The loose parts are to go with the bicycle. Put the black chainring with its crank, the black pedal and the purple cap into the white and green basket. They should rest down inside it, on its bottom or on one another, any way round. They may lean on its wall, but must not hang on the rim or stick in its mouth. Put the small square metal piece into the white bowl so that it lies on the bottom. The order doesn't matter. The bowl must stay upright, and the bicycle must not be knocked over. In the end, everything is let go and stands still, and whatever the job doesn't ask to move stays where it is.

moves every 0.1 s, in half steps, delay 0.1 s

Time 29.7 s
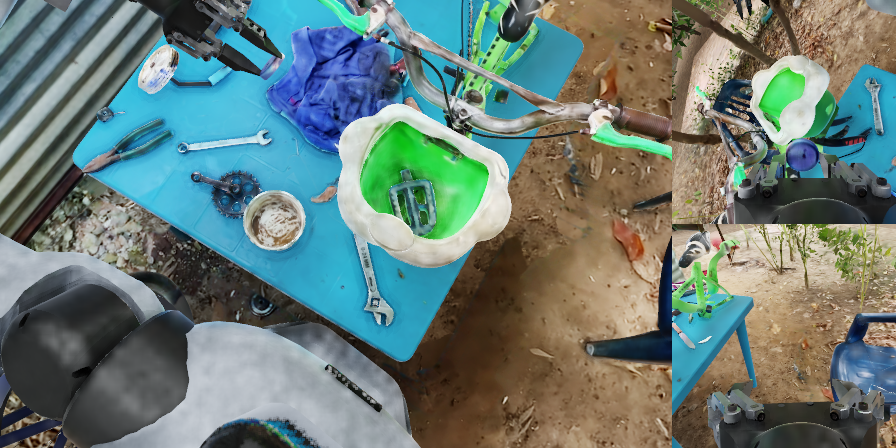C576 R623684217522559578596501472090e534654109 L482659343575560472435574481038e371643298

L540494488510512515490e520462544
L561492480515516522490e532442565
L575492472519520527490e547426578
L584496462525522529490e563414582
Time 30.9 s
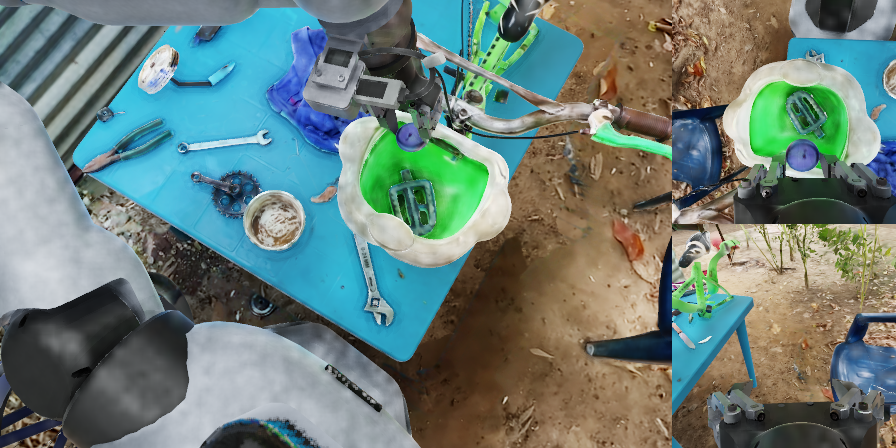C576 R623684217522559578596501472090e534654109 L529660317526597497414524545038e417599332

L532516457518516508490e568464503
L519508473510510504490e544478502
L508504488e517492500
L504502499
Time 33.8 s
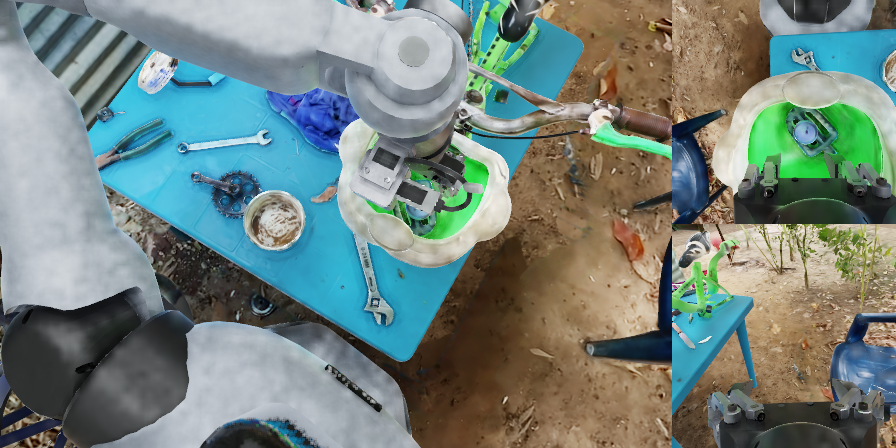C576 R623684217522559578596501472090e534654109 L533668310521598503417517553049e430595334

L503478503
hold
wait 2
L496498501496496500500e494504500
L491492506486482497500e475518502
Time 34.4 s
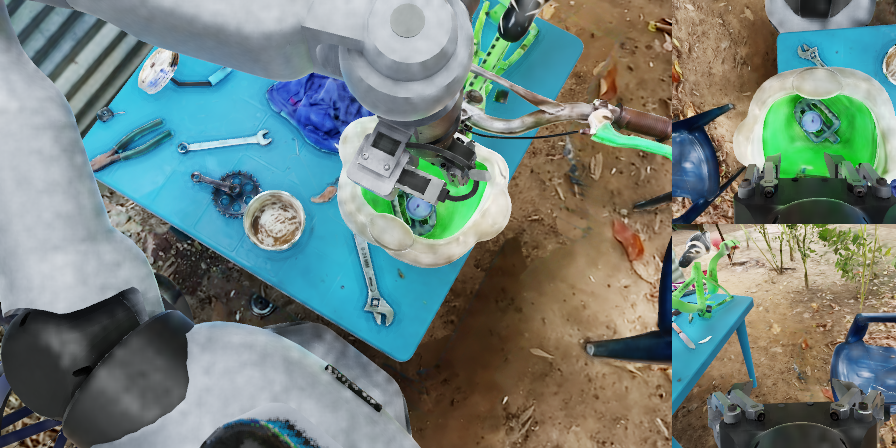C576 R623684217522559578596501472090e534654109 L533665310522597502417518552049e426595333

L486486512475464491500e449538503
L477480518463448489500e426558499
L464476523452436487500e408572492
L454472531445428488500e395582480
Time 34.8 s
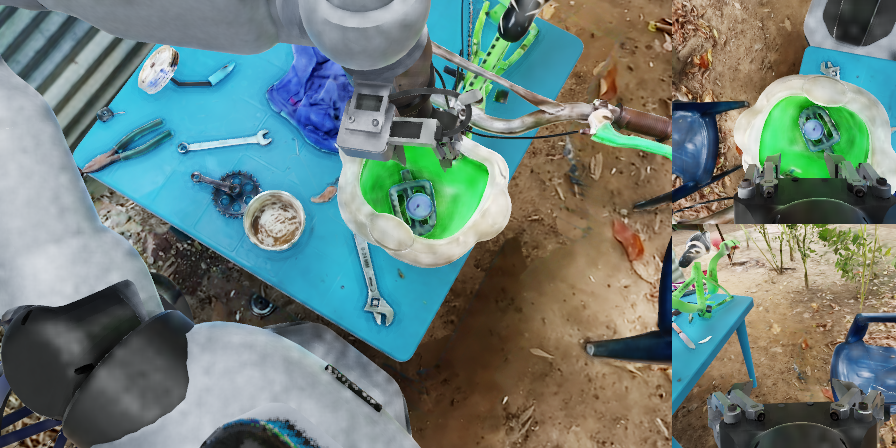C576 R623684217522559578596501472090e534654109 L527662314531594487406533513049e413605332

L444468538439422488500e389588465
L436468539433420490500e389588450
L428468540432422493500e391584434
L422468538433426495500e402576423
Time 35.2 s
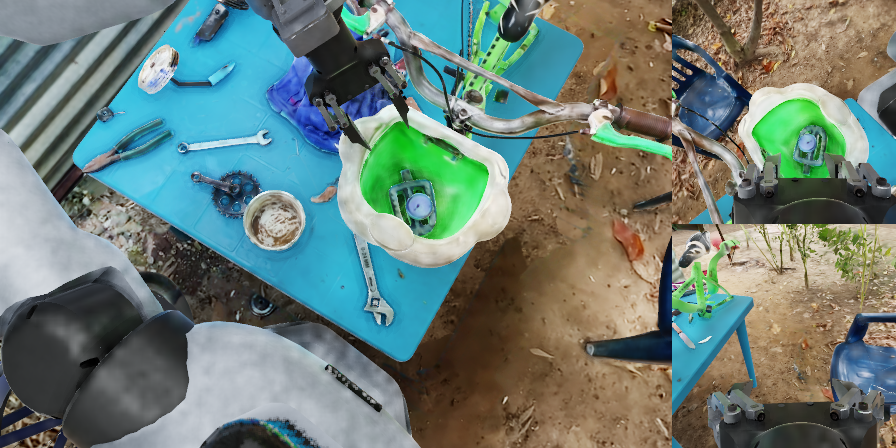C576 R623684217522559578596501472090e534654109 L512657321551580468421528445049e392622322

L421468534438434495500e413568417
L423472529444442495500e428556417
L434476522453452495500e442542424
L450482516466466496500e462528442
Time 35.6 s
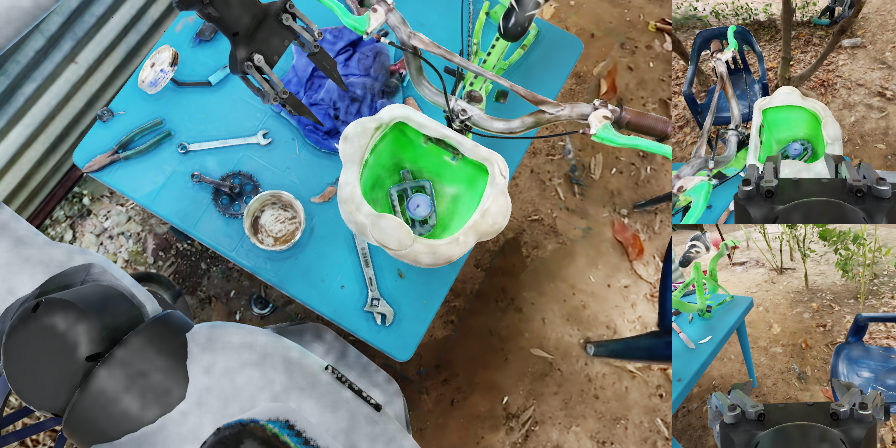C576 R623684217522559578596501472090e534654109 L496651325568563463454499411049e376633308

L470488510480482499500e479514465
L488496503491494499500e493504488
L498500501
hold
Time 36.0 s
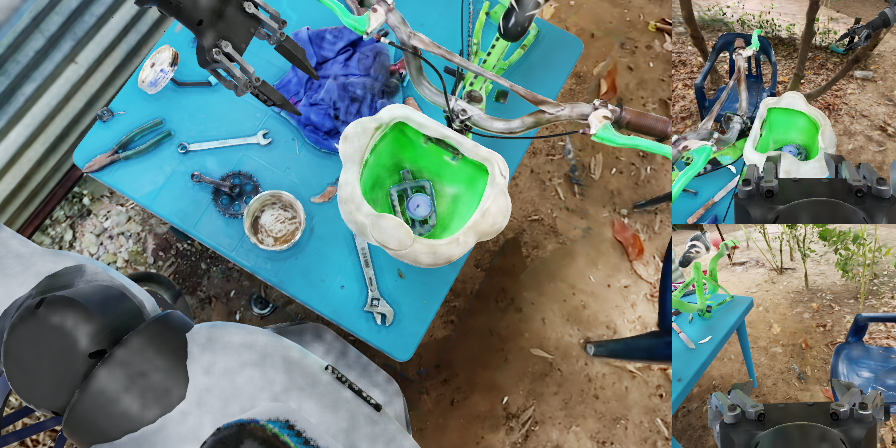C576 R623684217522559578596501472090e534654109 L492650326572559463460491409049e372636302

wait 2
L492522533500490504500e495502493
L460580615499464513500e487510477
L396668703496432527500e475518454
L416624639495450519500e481514464
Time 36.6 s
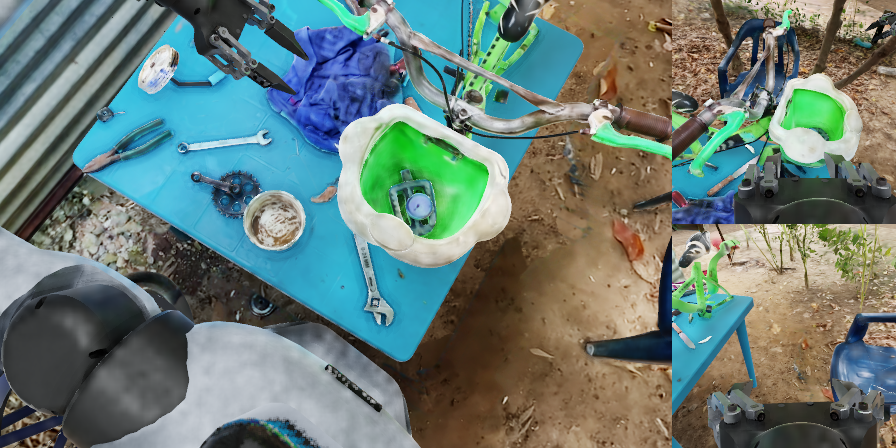C576 R623684217522559578596501472090e534654109 L482667348572567482485490402049e370638298

L353672637492444529500e480514456
L237770666494422554500e475518437
L290702604490442541500e481514452
L261696538489452543500e483510453
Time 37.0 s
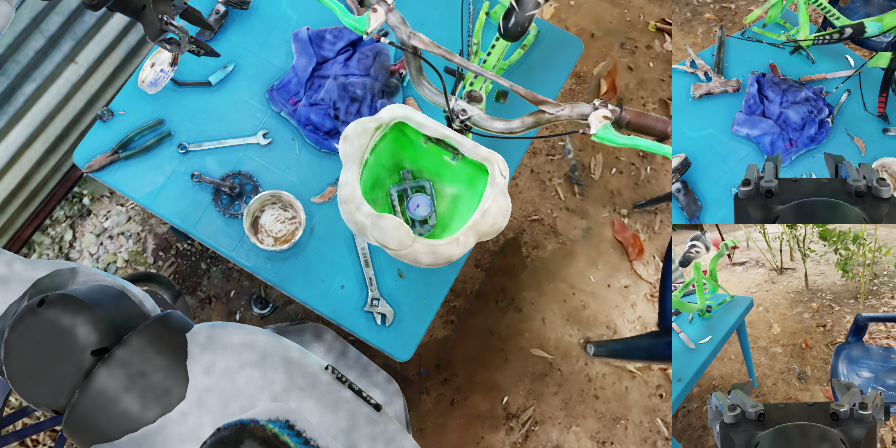C576 R623684217522559578596501472090e534654109 L443706373554584507531487406049e366641288

L337630523496470532500e491506471
L258668483487460544500e487510456
L235666464489466554500e490508459
L313614454487474533500e491506467
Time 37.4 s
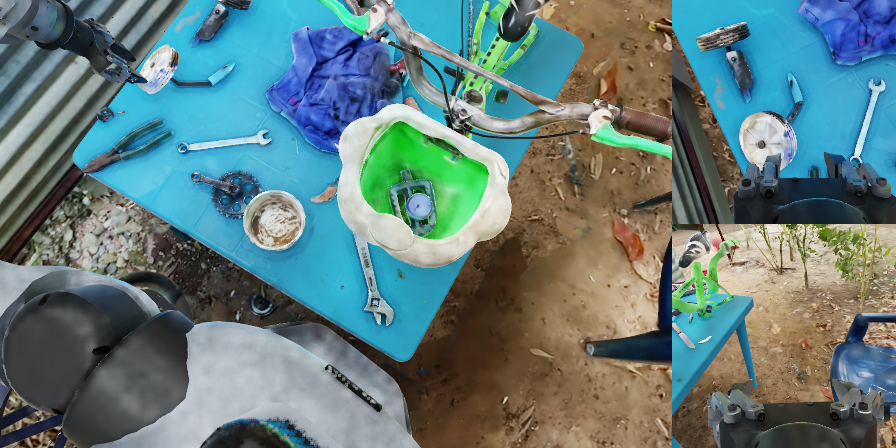C576 R623684217522559578596501472090e534654109 L395739373521597513556499417049e364642281

L409552468493488516500e496502484
L464520491499496507500e498500494
L479512491
hold
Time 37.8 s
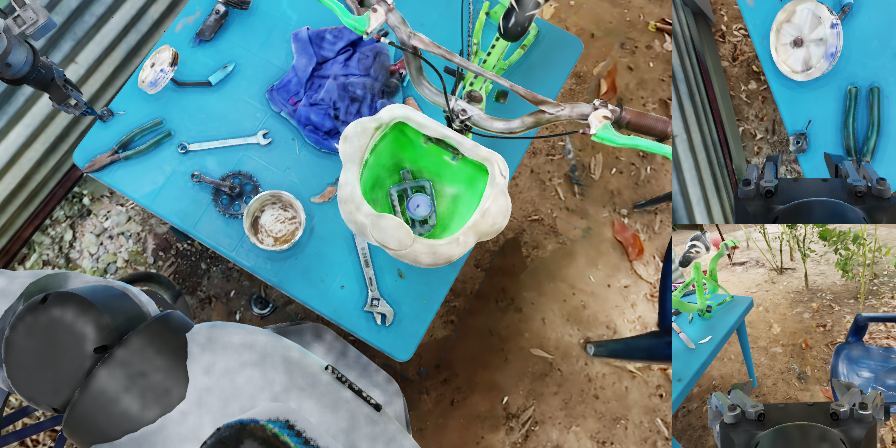C576 R623684217522559578596501472090e534654109 L384745368514598511561500421049e363643278

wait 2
L508520503e503500512
L514562507e509500533
L513592510e514498550
L501578504499498503500e513498544
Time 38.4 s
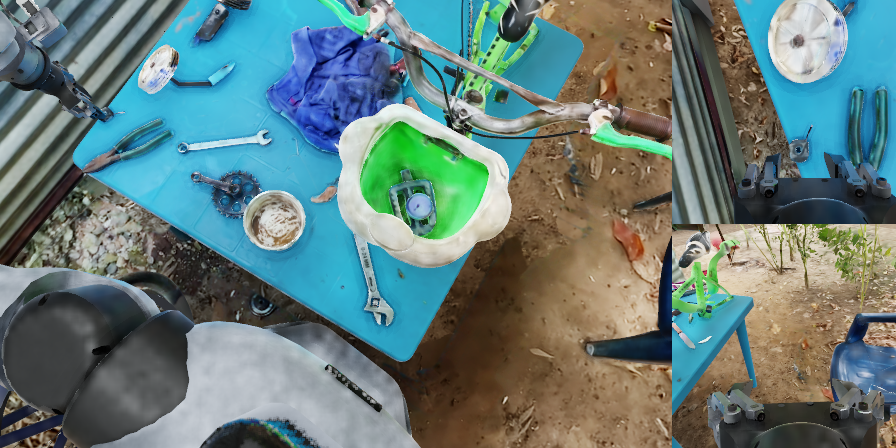C576 R623684217522559578596501472090e534654109 L387755370515598512561500421049e364643281

L493536499e506498521
L497508499
hold
hold
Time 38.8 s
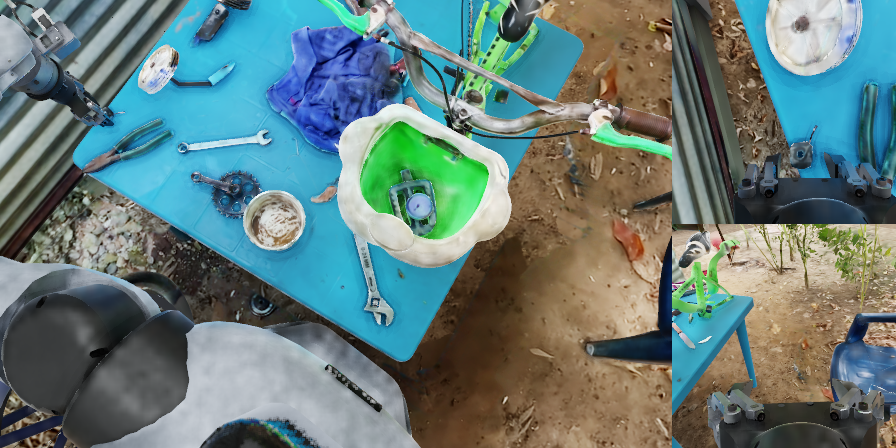C576 R623684217522559578596501472090e534654109 L386760370513598511562501421049e365642285

hold
L501500502500500500467
L500500500500500500467
L498500501500500500476
L500500500500500500492e500492506
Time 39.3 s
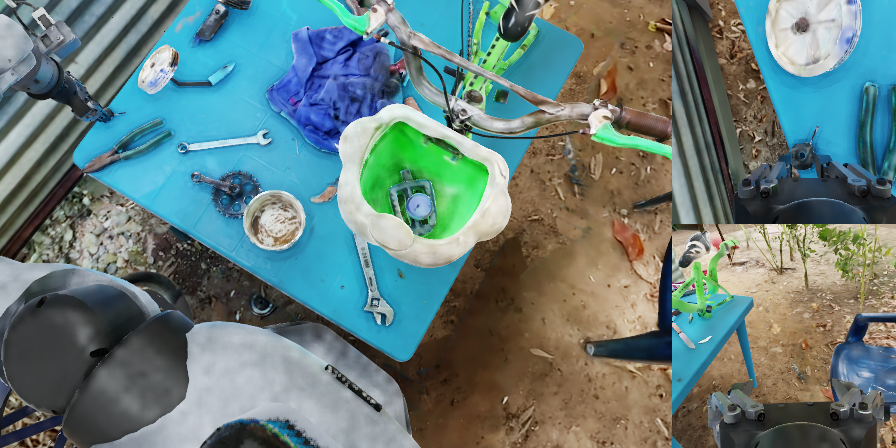C576 R623684217522559578596501472090e534654109 L386760370514598511562501421025e365642285

L499500498500500500492
L499500498500500500492
hold
hold
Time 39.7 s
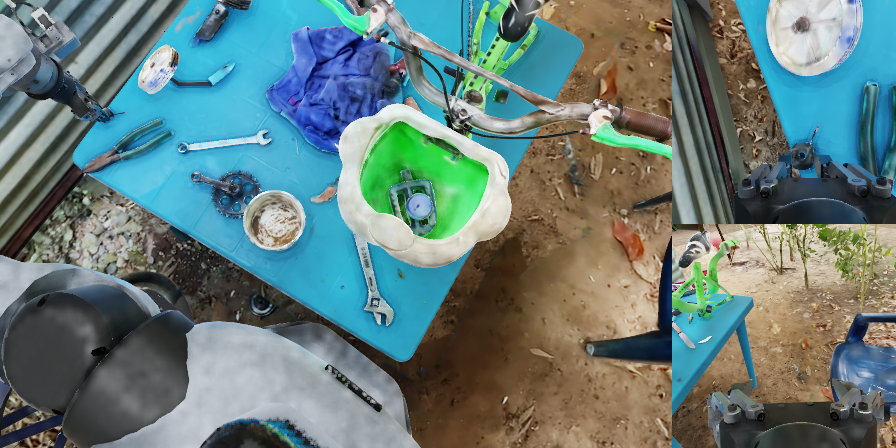C576 R623684217522559578596501472090e534654109 L386760370513598511562501421025e365641286

L515494500499506498490e501496504
L558480498500520496490e501490508
L613460496503538492490e503482512
L663442482504558488490e505478517
L693430455503572486490e506474521
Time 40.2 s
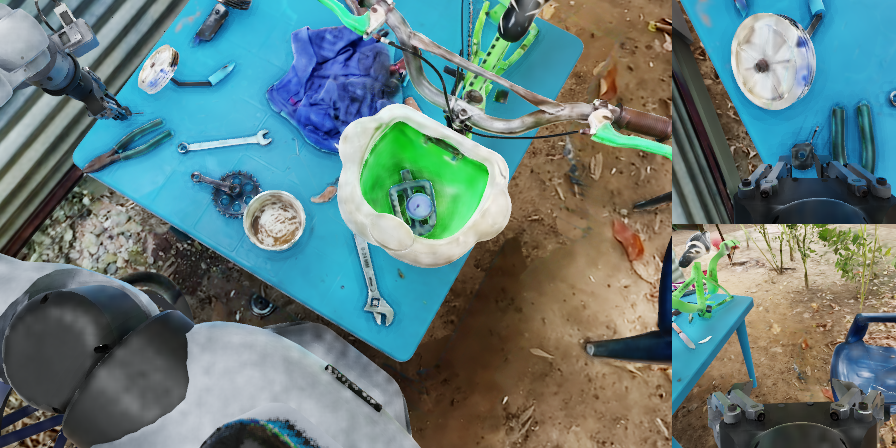C576 R623684217522559578596501472090e534654109 L405753369520598508540499408025e366639288

L703422425502582488490e508472525
L694422394501588491490e511474528
L675424371501590493490e511476528
L643432358501588497490e513480527
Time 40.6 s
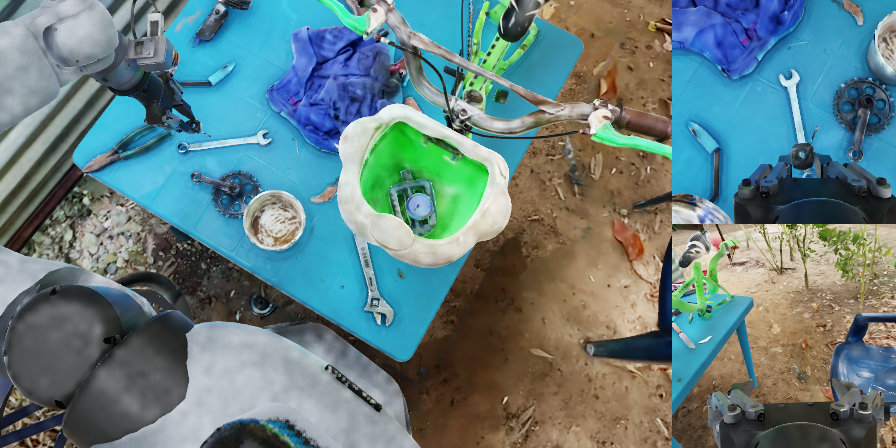C576 R623684217522559578596501472090e534654109 L442738352527596494480499402025e368634293

L610442361502580499490e512484525
L578454378502570499490e511488522
L548468405503554501490e509490516
L526480442503532501490e506494510
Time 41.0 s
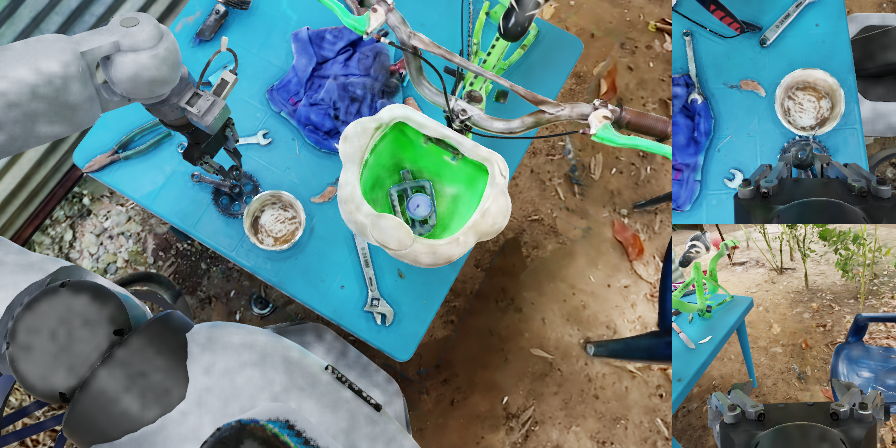C576 R623684217522559578596501472090e534654109 L459728329520597484436501423025e369631297

L513492473500512500490e501498504
L505498491
hold
hold
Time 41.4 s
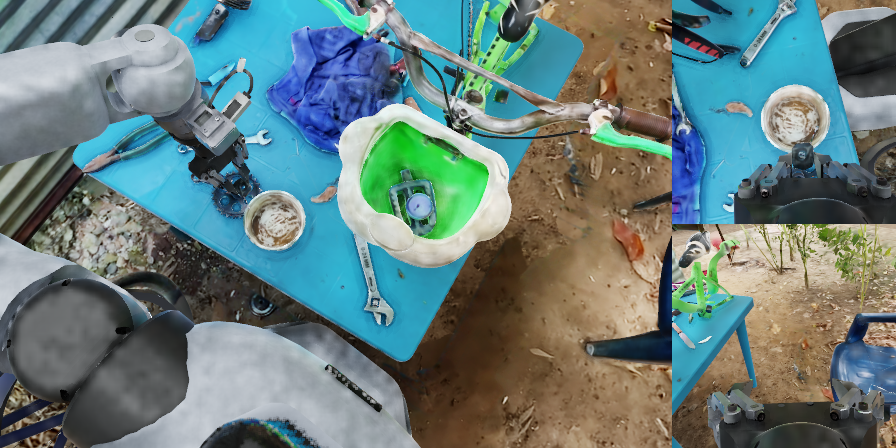C576 R623684217522559578596501472090e534654109 L461727326519597483432501427025e370631299

hold
L509512496e506500510
L527546493e521498535
L542586485497500499490e539502564
L542614470e553508578
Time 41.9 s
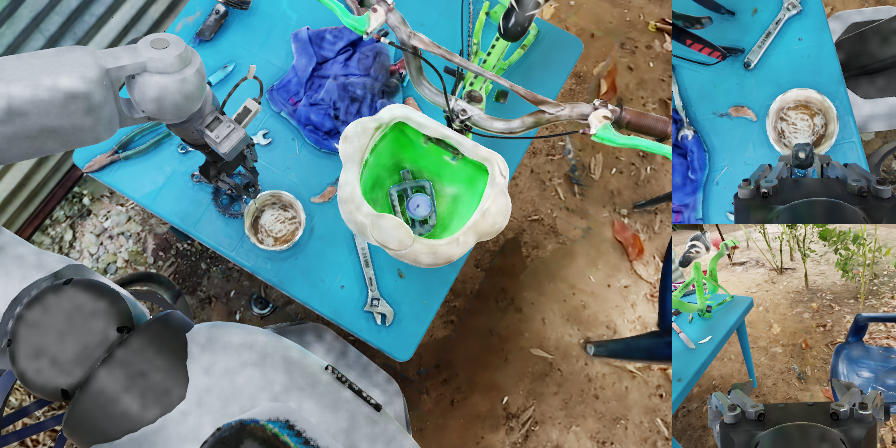C576 R623684217522559578596501472090e534654109 L467736326521596484432502427025e375632305

L532624461e559516577
L520610459e557520566
L505574470500500504490e538516541
L498532486e517508517
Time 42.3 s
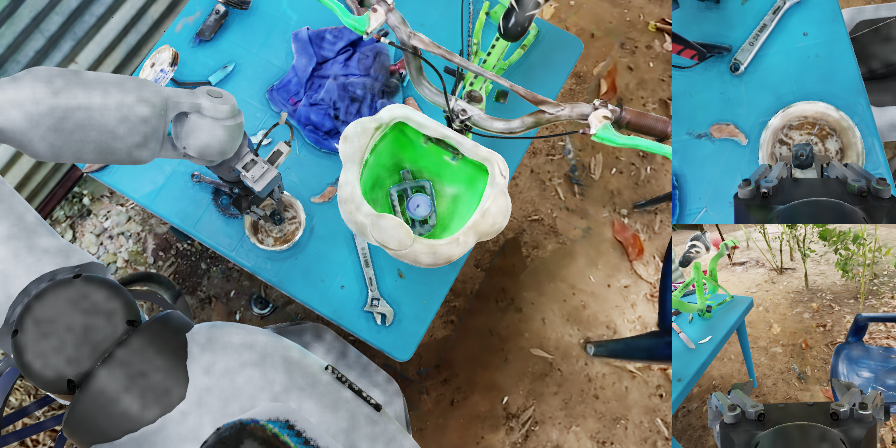C576 R623684217522559578596501472090e534654109 L473756319520597483432501427025e384634317

L498508494
hold
hold
hold
L500500500500500500516
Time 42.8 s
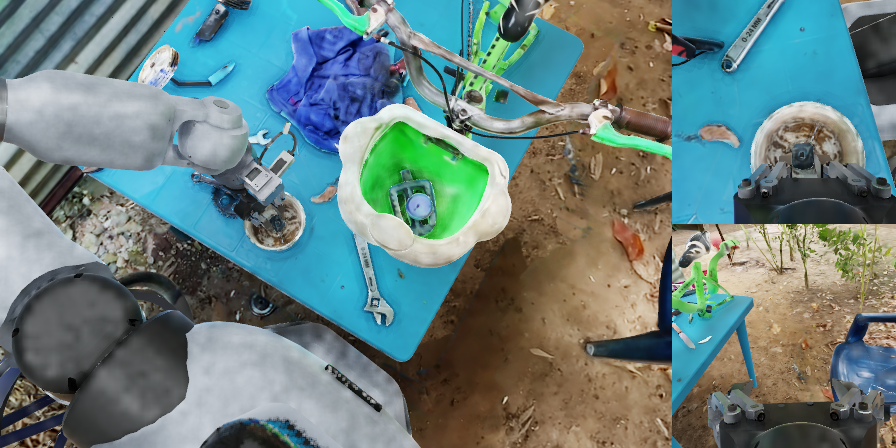C576 R623684217522559578596501472090e534654109 L472757318519597483432501427025e385634319

L500500500500500500516
L500500500500500500513
hold
hold
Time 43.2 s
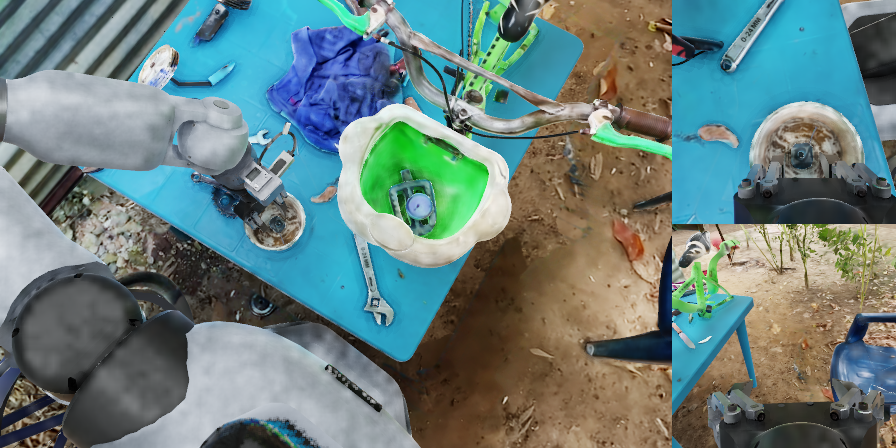C576 R623684217522559578596501472090e534654109 L472757318519597483432501427040e384634317

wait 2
L493476509e486492486
L474428526e457480453
L466392533e434482423
L476408525e447492433
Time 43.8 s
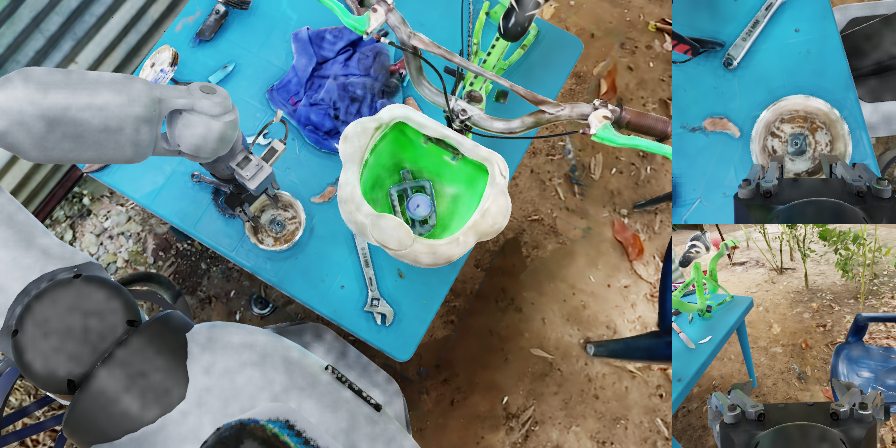C576 R623684217522559578596501472090e534654109 L467746322518597482432499427040e380633312

L496456510e476502467
L503488501
hold
hold
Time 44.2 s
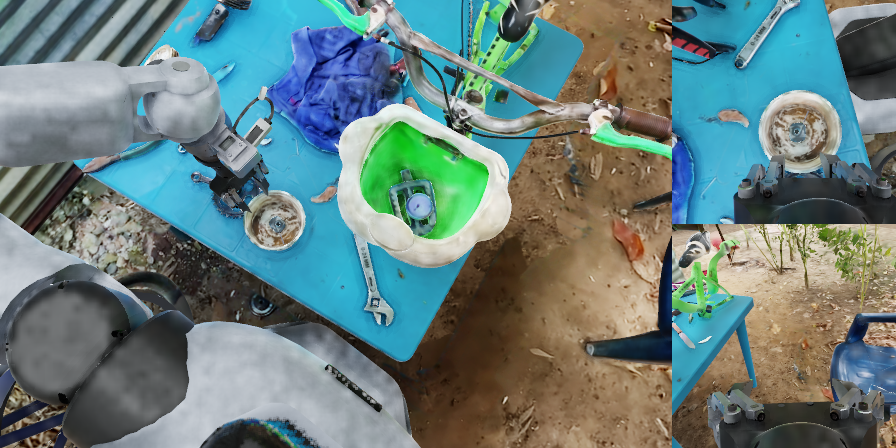C576 R623684217522559578596501472090e534654109 L466740323519597483432501427040e374632304

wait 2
L463512532503476503500e482502473
L390534585507430512500e454510424
L362542590506420515500e452518412
L421524545503458507500e476512451
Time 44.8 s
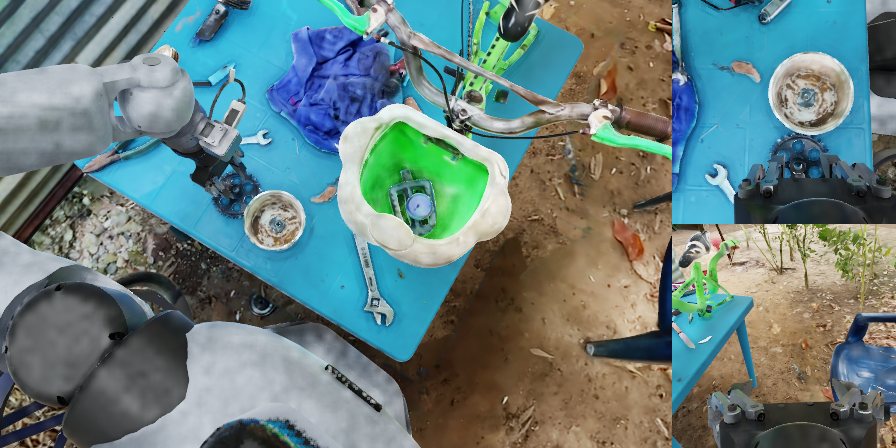C576 R623684217522559578596501472090e534654109 L448745334517598493462500408040e370633297

L482506509501490502500
hold
hold
hold
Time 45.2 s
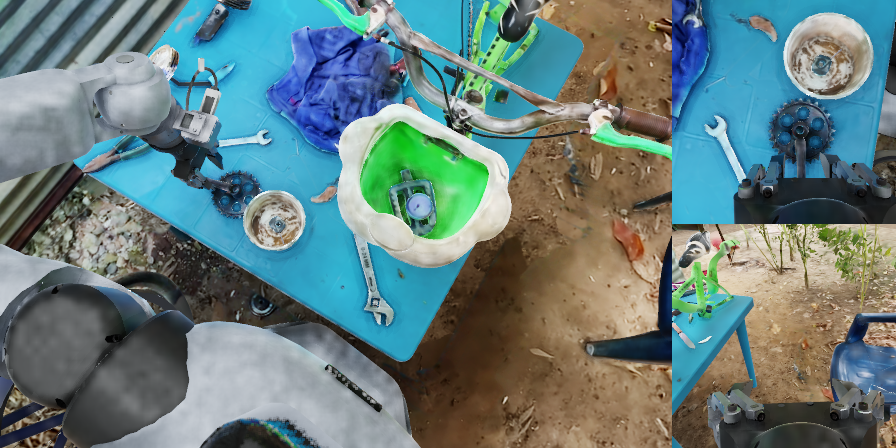C576 R623684217522559578596501472090e534654109 L446746335516598494466500406040e368634294

hold
L506514500e505498513
L514548498e520492539
L510578494e531490561
L498570490e528492549
L490536491e513496523
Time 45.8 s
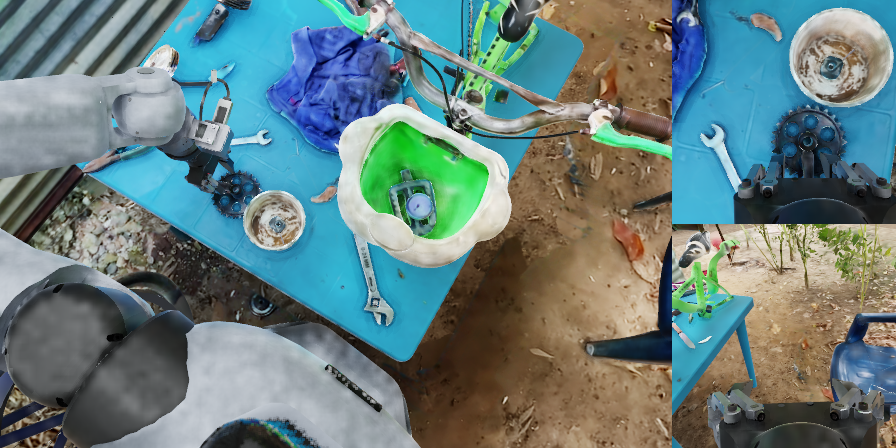C576 R623684217522559578596501472090e534654109 L449756335517598495466501406040e371633301

L494510496
hold
hold
hold
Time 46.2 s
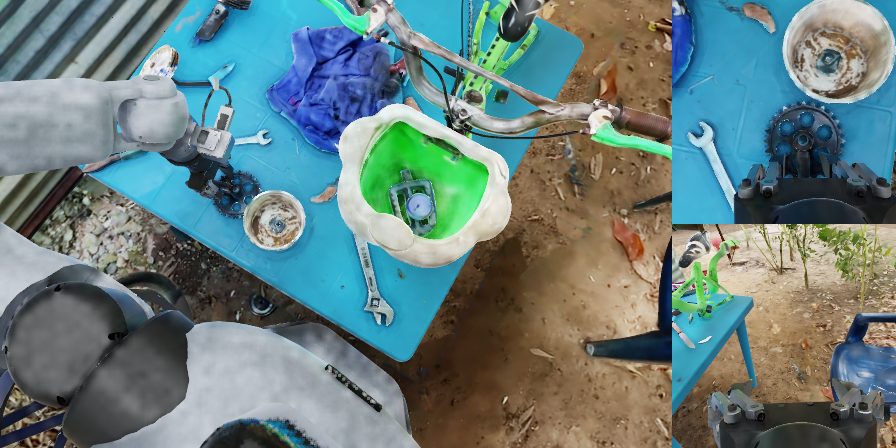C576 R623684217522559578596501472090e534654109 L448758334516598495466500406040e373632303

hold
L498500501500500500467
L498502501500500500467
L498502501500500500477
L498500501500500500493
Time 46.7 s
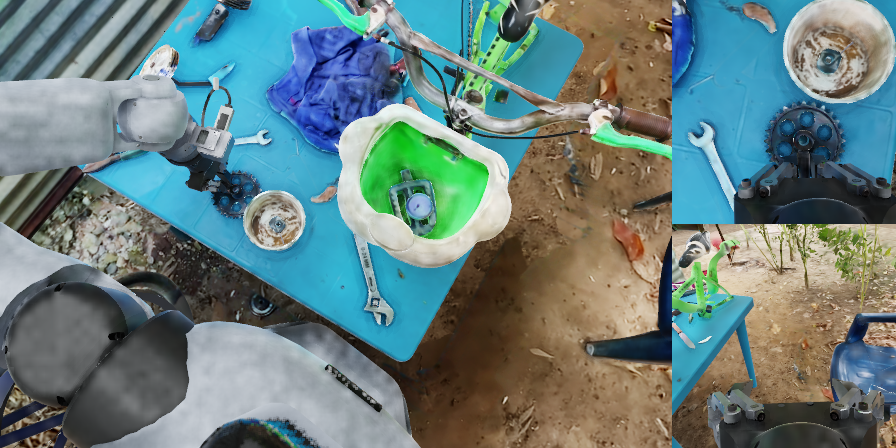C576 R623684217522559578596501472090e534654109 L448758335517598495466501406015e372632302

L500500500500500500493
L500502500500500500493
L498490505e494500491
L491462516499500498490e484502472
L480430532e471502449
L469412541e468504437
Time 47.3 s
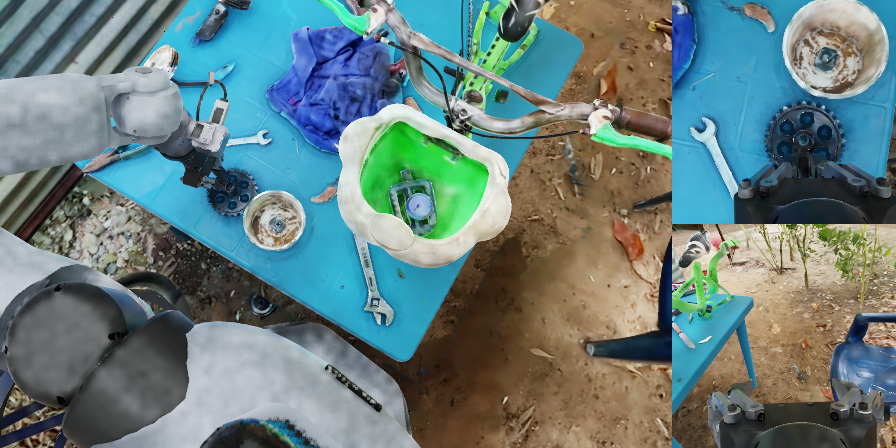C576 R623684217522559578596501472090e534654109 L445751337516598493466499406015e370633298

L462414535e472504440
L473438524e481502458
L490472513e493502483
L501492502
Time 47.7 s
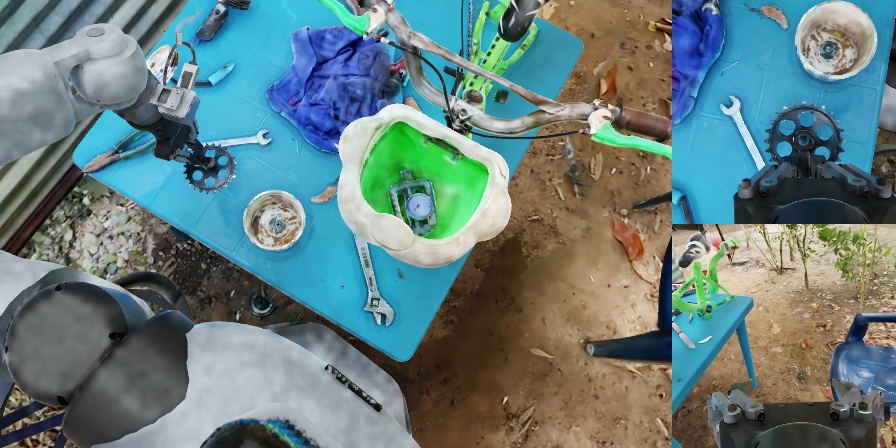C576 R623684217522559578596501472090e534654109 L439739342517598494466500406015e366633289

L502498499
L504498500
L504496500
L502498499
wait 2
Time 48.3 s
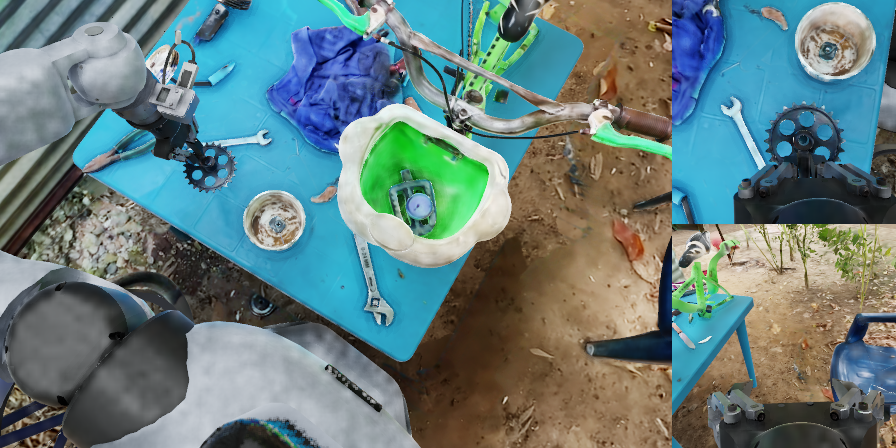C576 R623684217522559578596501472090e534654109 L439739341517598494466500406015e366634290

hold
L537468511501504493490e503504507
L623380532505520470490e509514522
L707264537512544444490e518524538
L640326528514532460490e512516525
L624290502520542459490e514514529
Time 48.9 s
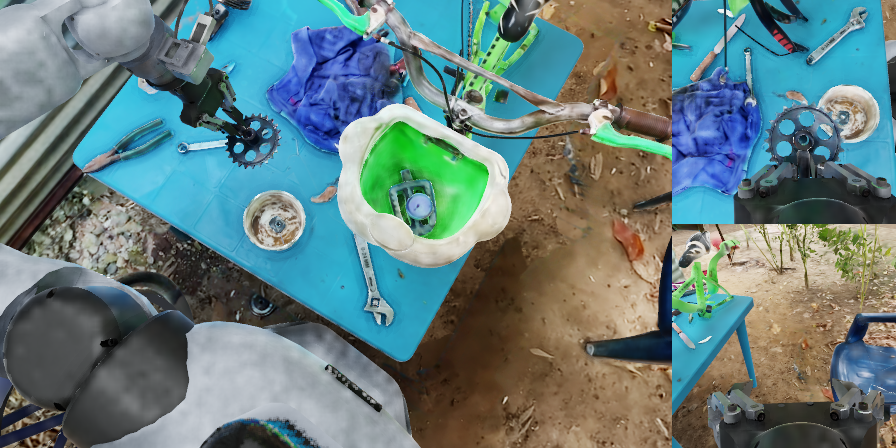C576 R623684217522559578596501472090e534654109 L468708347541591493450517415015e368636294

L625220452526564451490e520512539
L586292478527544465490e516506530
L539348463525536477490e513502521
L524376452521534483490e509502518
